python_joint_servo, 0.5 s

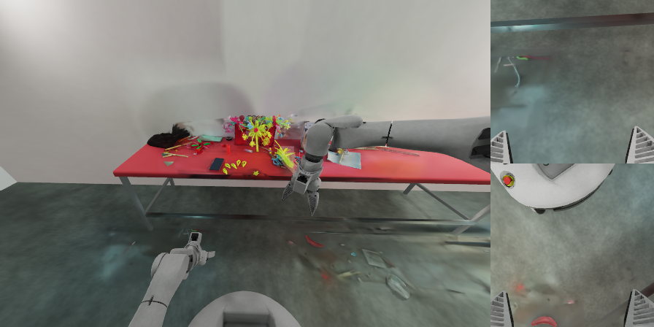R joints 48 -54 -109 -104 0 8 76, 491 -200 142, 0 0 -100, 56 83 0, 119. L joints 67 0 -1 -102 0 55 1, 438 245 -195, 50 3 -87, 2 -100 -2, 119. Base. Camera 46 28 646, 83 1 -55, 3 -100 3
right.servo_j([0.843, -0.950, -1.910, -1.808, 0.000, 0.131, 1.333])
right.gripper.move(0.119)
left.servo_j([1.167, 0.007, -0.012, -1.778, 0.000, 0.958, 0.015])
left.gripper.move(0.119)
base.move(0.000, 0.000, 0.000)

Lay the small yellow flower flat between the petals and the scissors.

right.servo_j([0.843, -0.950, -1.910, -1.808, -0.001, 0.131, 1.333])
base.move(0.024, -0.009, 0.029)
